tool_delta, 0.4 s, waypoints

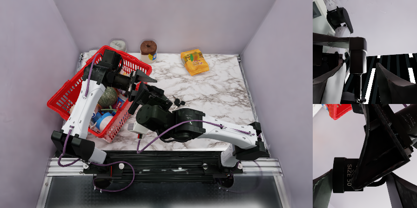R -13 563 354, -41 42 81, -73 -68 -1, 88. L -6 562 366, 95 26 -16, 22 -26 94, 53. Camera 973, 2 88 47, 100 -2 0

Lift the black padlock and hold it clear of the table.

R500501500500500500460 L500500499500500499458
